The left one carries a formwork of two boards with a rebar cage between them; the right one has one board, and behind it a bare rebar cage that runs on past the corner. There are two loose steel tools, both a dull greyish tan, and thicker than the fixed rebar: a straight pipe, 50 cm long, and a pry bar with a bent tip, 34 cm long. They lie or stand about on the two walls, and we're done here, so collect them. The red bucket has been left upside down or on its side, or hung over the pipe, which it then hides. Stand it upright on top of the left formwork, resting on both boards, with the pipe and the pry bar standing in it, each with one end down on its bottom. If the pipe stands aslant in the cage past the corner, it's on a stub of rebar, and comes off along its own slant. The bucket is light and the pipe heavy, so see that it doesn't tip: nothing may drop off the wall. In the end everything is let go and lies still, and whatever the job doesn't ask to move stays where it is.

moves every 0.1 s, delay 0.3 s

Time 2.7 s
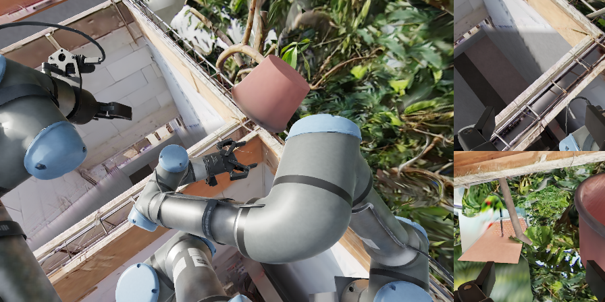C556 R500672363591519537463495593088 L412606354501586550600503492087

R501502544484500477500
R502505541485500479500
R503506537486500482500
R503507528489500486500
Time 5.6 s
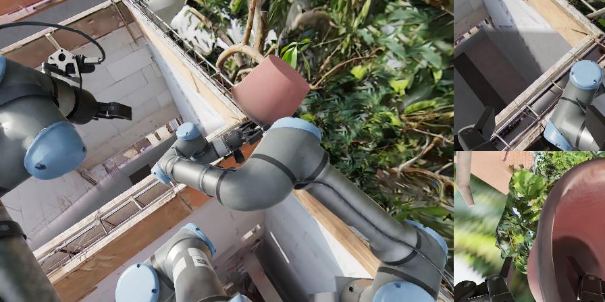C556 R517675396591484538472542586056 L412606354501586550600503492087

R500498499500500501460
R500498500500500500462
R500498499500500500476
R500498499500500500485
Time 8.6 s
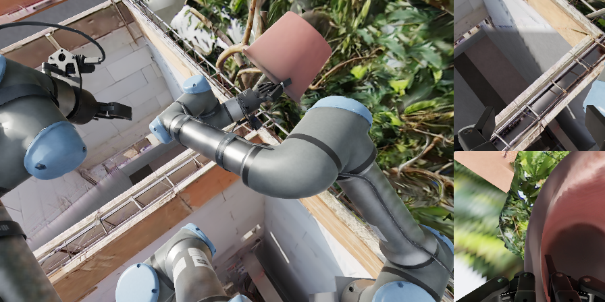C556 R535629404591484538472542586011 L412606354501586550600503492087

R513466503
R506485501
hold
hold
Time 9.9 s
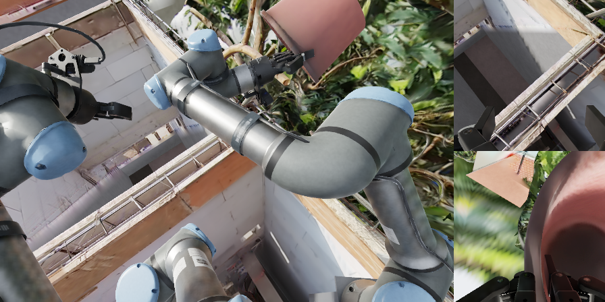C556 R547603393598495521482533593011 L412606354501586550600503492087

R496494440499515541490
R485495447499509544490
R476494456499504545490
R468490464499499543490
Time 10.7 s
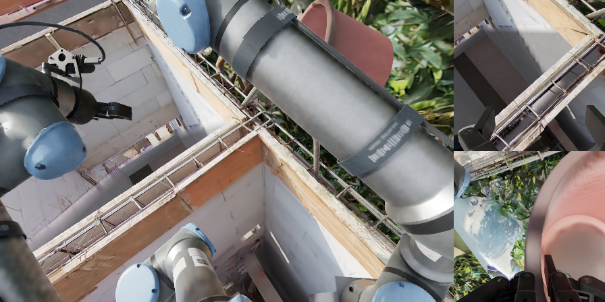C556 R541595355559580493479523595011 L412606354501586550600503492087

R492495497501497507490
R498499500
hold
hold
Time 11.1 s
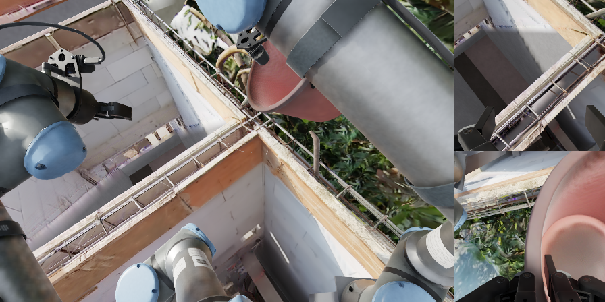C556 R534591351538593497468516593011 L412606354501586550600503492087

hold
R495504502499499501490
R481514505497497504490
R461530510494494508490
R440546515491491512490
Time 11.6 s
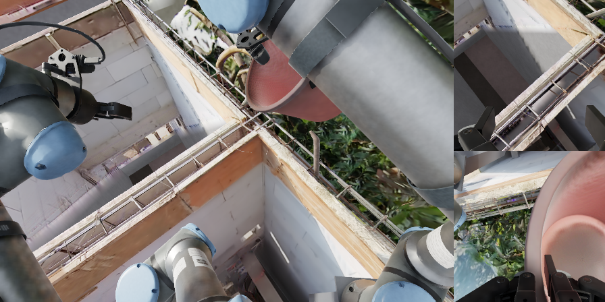C556 R534591351538593498468516593011 L412606354501586550600503492087

R424560517488487515490
R412569517487484519490
R405577516487481521490
R401580513488480524490
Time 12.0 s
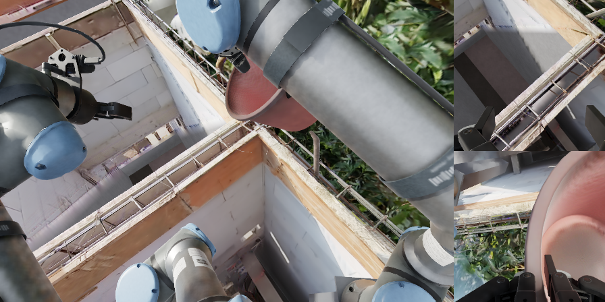C556 R515605355526596491456520588011 L412606354501586550600503492087

R403581509489478525490
R407579504490478526490
R415574500491478526490
R425567495493480525490
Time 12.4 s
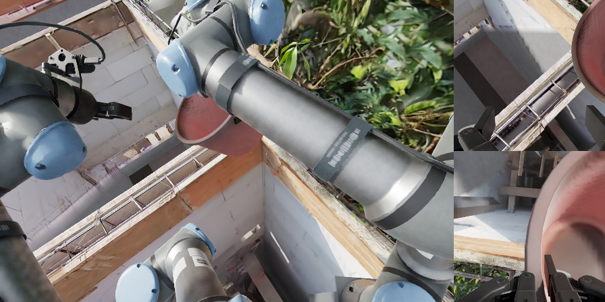C556 R480633358502598479431517570011 L412606354501586550600503492087

R438558493495482522490
R451547492496485519490
R464535493497489514490
R478522494498493509490
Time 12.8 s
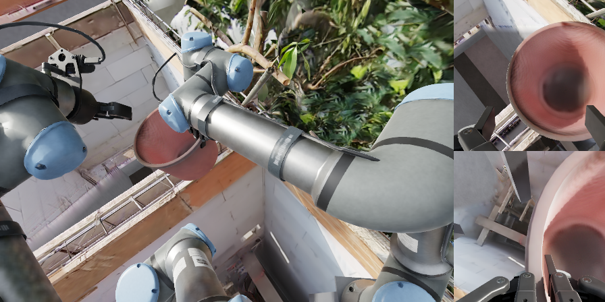C556 R452657356479592466413498549011 L412606354501586550600503492087

R490510497500497504490
R497503499
hold
hold
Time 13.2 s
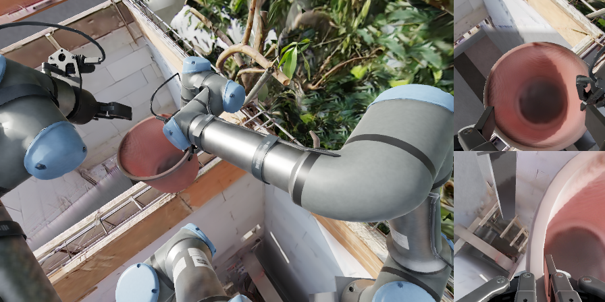C556 R443667354471587461409488540011 L412606354501586550600503492087

hold
R500501500
R500502499
R500503499
R500503499
R500502499500500501490
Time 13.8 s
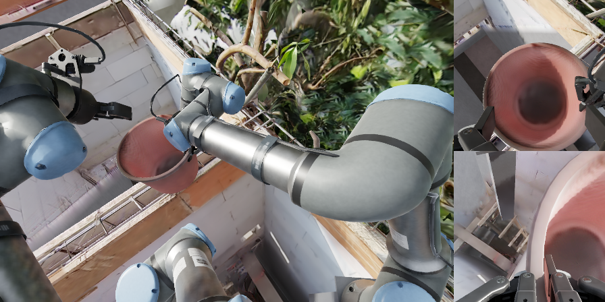C556 R443667354471587461409487540011 L412606354501586550600503492087

R500503499
R500503499
R500501500
R500502499
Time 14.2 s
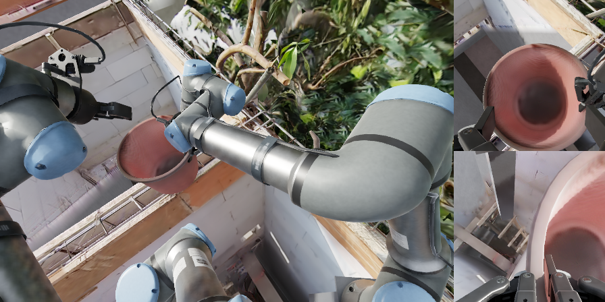C556 R443668353470587461409487539011 L412606354501586550600503492087

R500503499500500501490
R500503499
R501502499
R501501500
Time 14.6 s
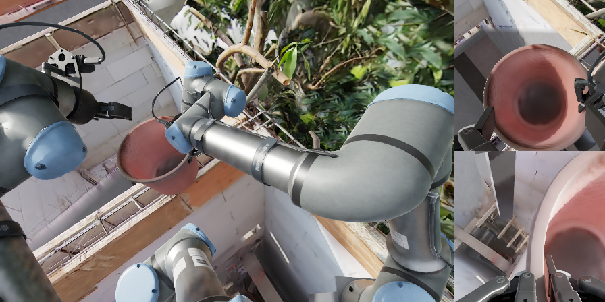C556 R442669353470587461409486539011 L412606354501586550600503492087

R501501500
R500502500
R501503500
R501503500
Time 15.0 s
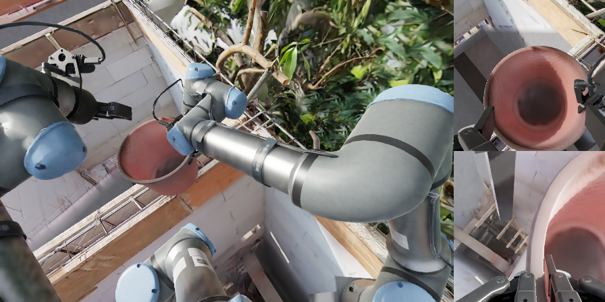C556 R442670353469587461409486539011 L412606354501586550600503492087

R500503500500500501490
R500503500
R500503499
R501503500
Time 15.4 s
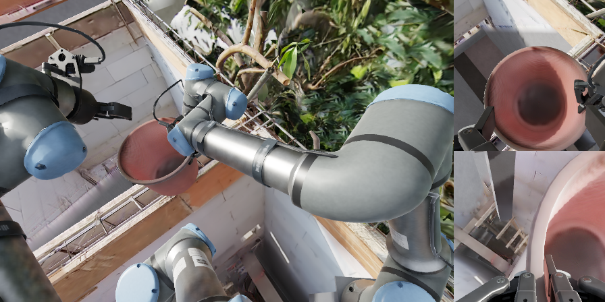C556 R442671353469587461409485539011 L412606354501586550600503492087

R501503500
R501503501
R501504500
R501504500
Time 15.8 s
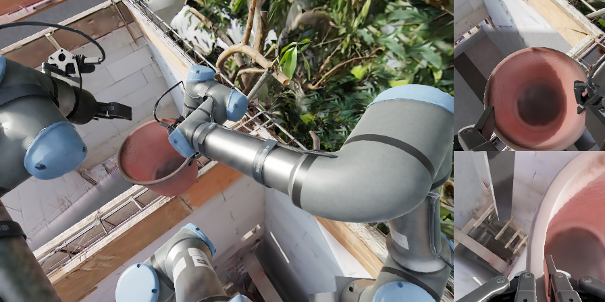C556 R442671353468587461409485539011 L412606354501586550600503492087

R501504500
R501504501
R501505501
R501504500
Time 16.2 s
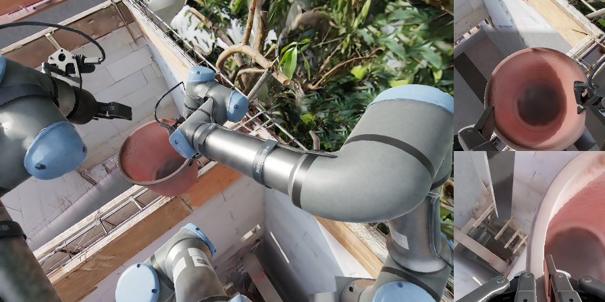C556 R442672352468587461409484539011 L412606354501586550600503492087

R501504500
R500500500
hold
R500499500
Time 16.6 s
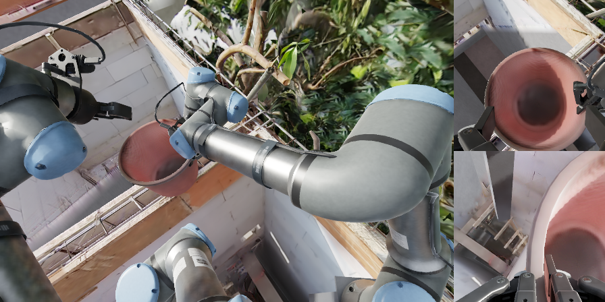C556 R442673352468586461409484539011 L412606354501586550600503492087

hold
R500500500500500501540
R500500500500500501540
R500500500500500500540
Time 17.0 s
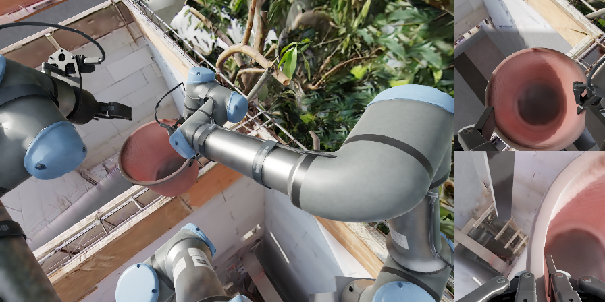C556 R442672352468587461409485539011 L412606354501586550600503492087

R501500501500500499528
R501500501500500500516
hold
hold
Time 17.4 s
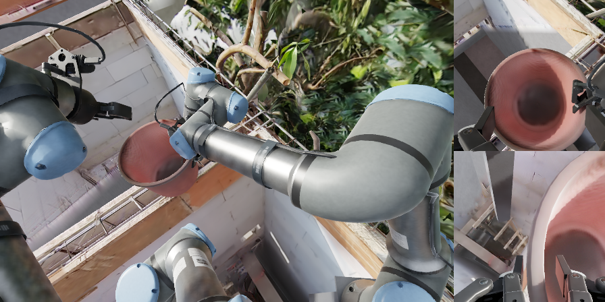C556 R442672352468587461409484539046 L412606354501586550600503492087

hold
hold
hold
hold
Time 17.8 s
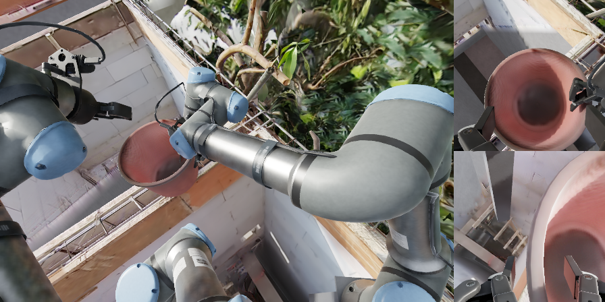C556 R442672352468586461409484539051 L412606354501586550600503492087

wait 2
R502495502
R504490504
R508478509
R510469513
R513460517
R515458518
R510471512
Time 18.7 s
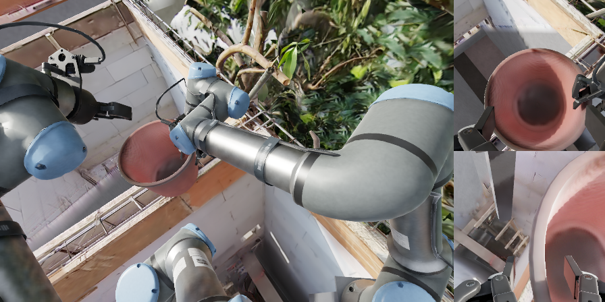C556 R445667355468586461409485539051 L412606354501586550600503492087

R504486505
R499498500
R499498500
hold
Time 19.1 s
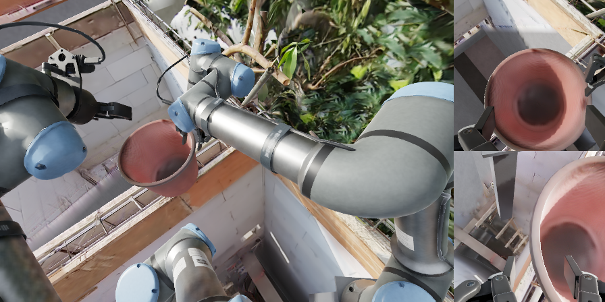C556 R449657360468586461409484539051 L412606354501586550600503492087

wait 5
R505497502501501500500
R520488507503502499500
R544477514507505498500
R570466519510508497500
R591457520514511497500
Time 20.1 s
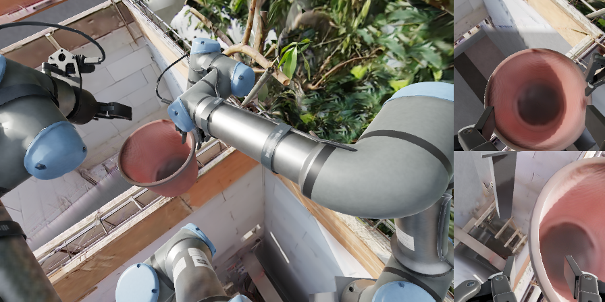C556 R450655360468587463410483540051 L412606354501586550600503492087

R609451517516513496500
R625448511518515495500
R635450502518516493500
R642453490519518492500
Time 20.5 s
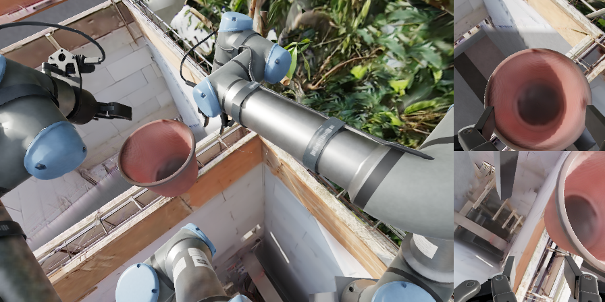C556 R479640368467592481414479547051 L412606354501586550600503492087

R644458478519519491500
R641464466519520490500
R632470458518520489500
R621477451516519489500
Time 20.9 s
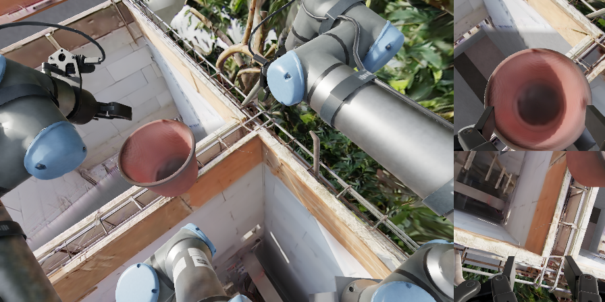C556 R529622368474596511424473559051 L412606354501586550600503492087

R606484449514518490500
R590490449512516491500
R571494455510514492500
R552497464507511494500
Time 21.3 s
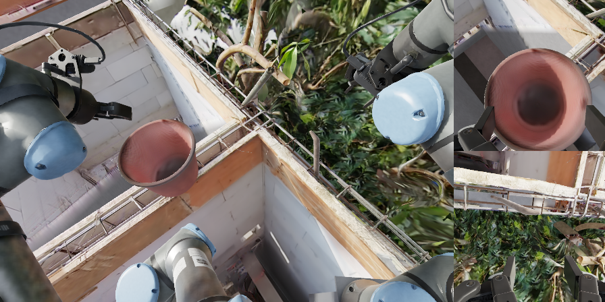C556 R575612353492593536436467569051 L412606354501586550600503492087

R532500478504507497500
R514502490501503499500
R504502498
R500502500
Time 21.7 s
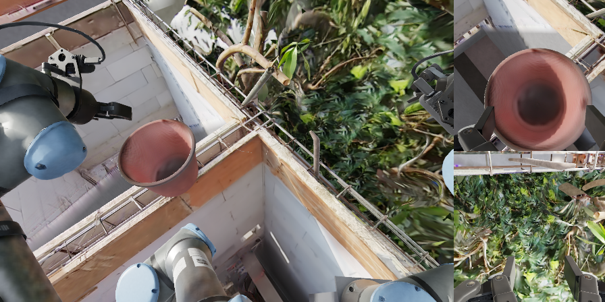C556 R597609341505588547444464574051 L412606354501586550600503492087

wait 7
L502501502
L508504506500502500500
L518510514500504499500
L530516520499506499500
L542521525499507498500
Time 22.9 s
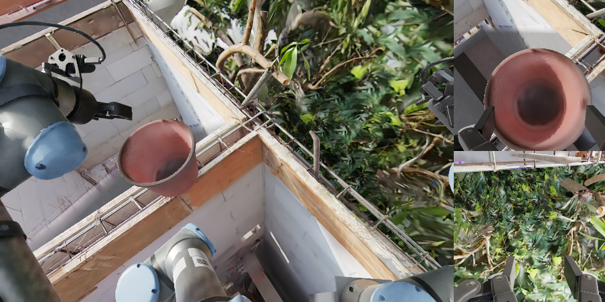C556 R598610340505589546444464575051 L413606354501586550600503492087

L555525527499508498500
L568530526500509498500
L581534523500511498500
L592537515500511498500
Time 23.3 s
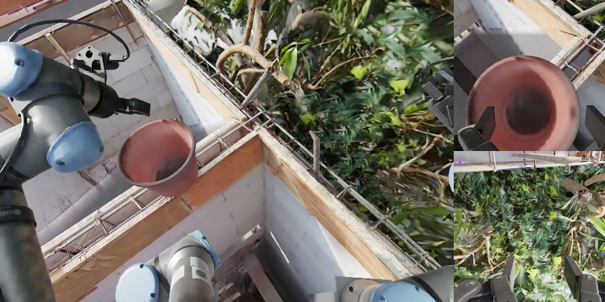C556 R598610340505589546444464575051 L426613363507587549599501483087

L600539506500512497500
L606540495500511497500
L607540484500511496500
L606539472500511496500
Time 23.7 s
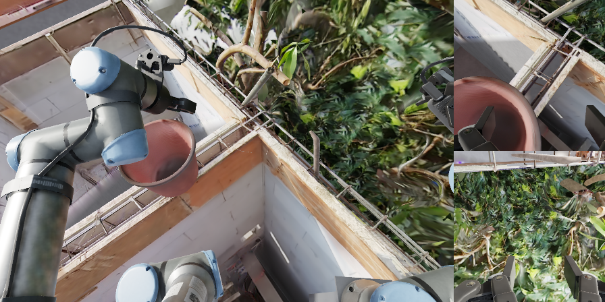C556 R598610340505589546444464575051 L458626371516586548595499470087

L599538463500510496500
L588535457500509496500
L575530456500508497500
L560525458500507497500
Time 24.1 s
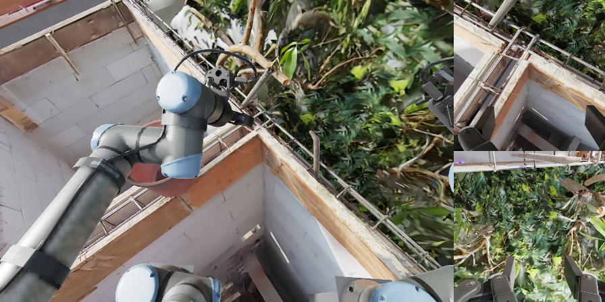C556 R598610340505589546444464575051 L496640364527585545590494457087

L544519466500505498500
L526512478500503498500
L511505490
L503502498
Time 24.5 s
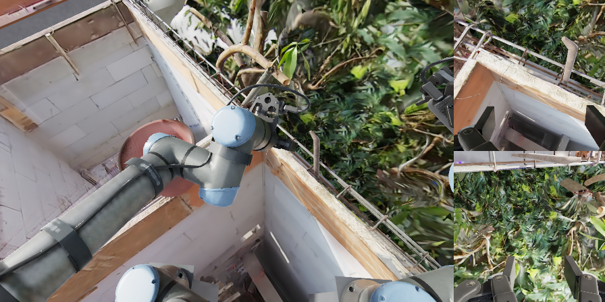C556 R598610340505589546444464575051 L521649350535584543585491449087

hold
hold
hold
hold
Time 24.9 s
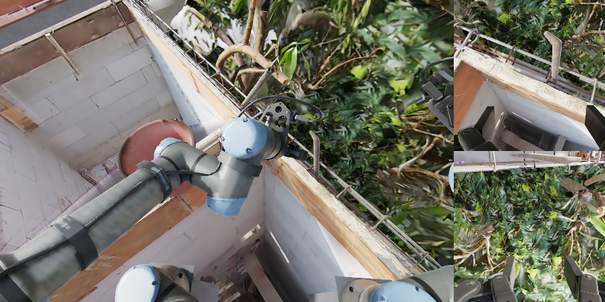C556 R598610340505589546444464575051 L523650348536583542585490448087

L503503502500499500500
L510510510501495501500
L521521521503491501500
L534532529506486501500
L543544530508483499500
L549552526510480497500
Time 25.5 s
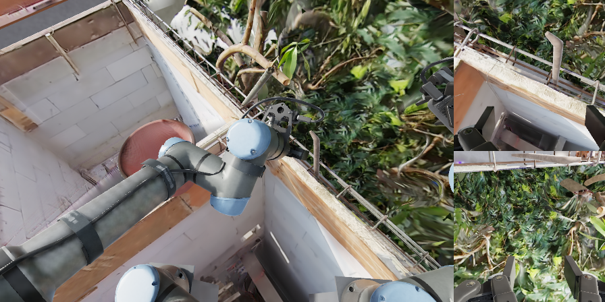C556 R598610340505589546444464575051 L527654351533583545587492452087

L550558518511479495500
L549561508512480493500
L543559499511482491500
L534553493511485491500
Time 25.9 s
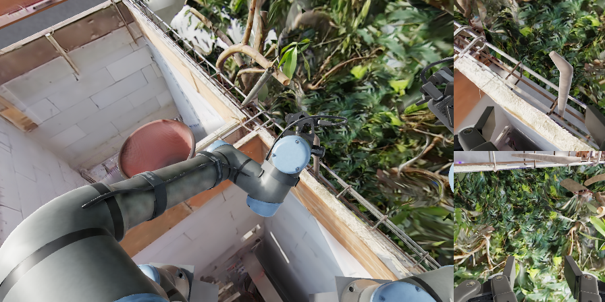C556 R598610340505589546444464575051 L543671361522576561596494473087

L524542490508488492500
L514528491506492495500
L506512496502496497500
L501502499
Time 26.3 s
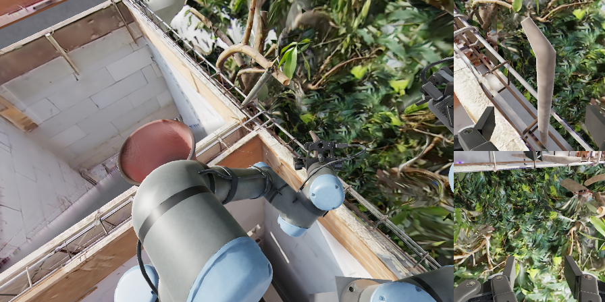C556 R598610340505589546444464575051 L556691360515565575599486492087

hold
hold
hold
hold
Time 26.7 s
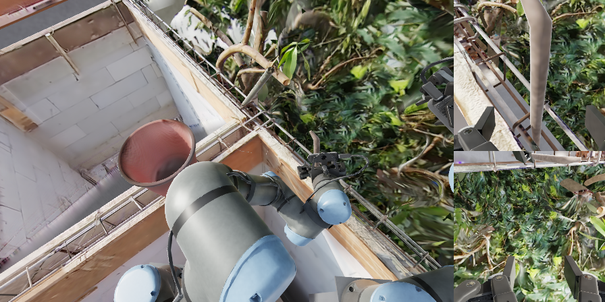C556 R598610340505589546444464575051 L558694359514563577599484495087

L501503505500500500491
L502507509501500501491
L504510512501500501483
L504510512501500501491
L504509512500500500485
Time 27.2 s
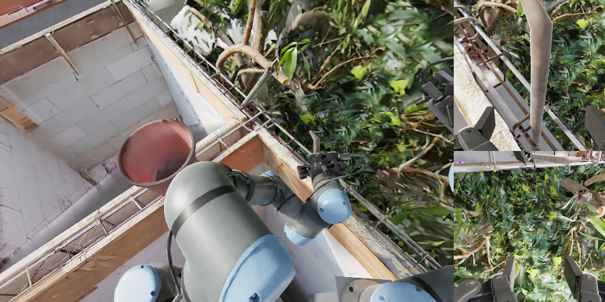C556 R598610340505589546444464575051 L558695360514563577599484495079

L504510511500500500492
L503510511500500500488
L503510512501500500495
L503509512501500500495
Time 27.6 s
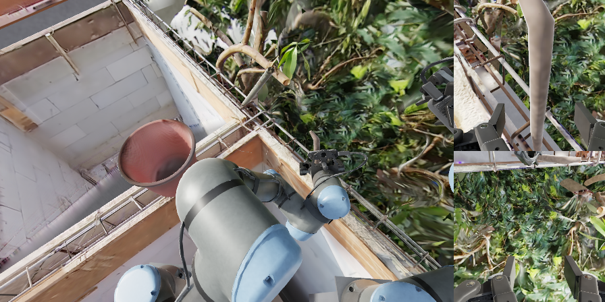C556 R598610340505589546444464575051 L559698365514562577599485495063

L503510512
L503510512
L503510512
L503506508500500500460
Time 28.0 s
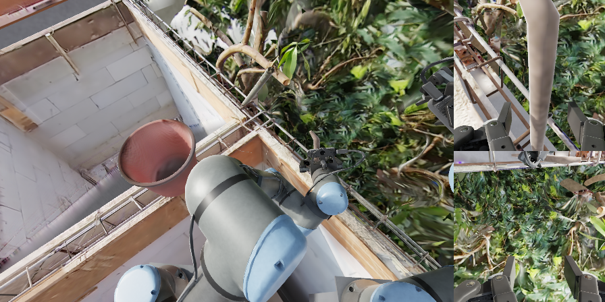C556 R598610340505589546444464575051 L560702369513562577599485495058

L501503503500500500460
L501501500500500500460
L500501500500500500460
L500501500500500500472
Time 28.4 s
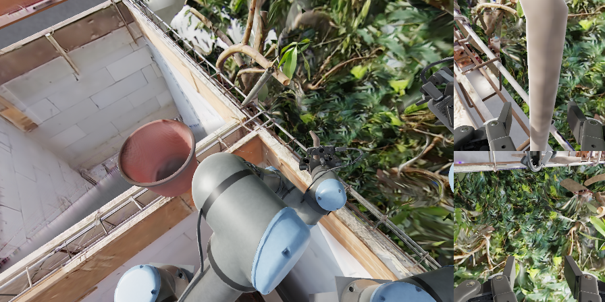C556 R598610340505589546444464575051 L560704372513562577599485495042

L500501500500500500478
L500501500500500500478
L500501500500500500478
hold
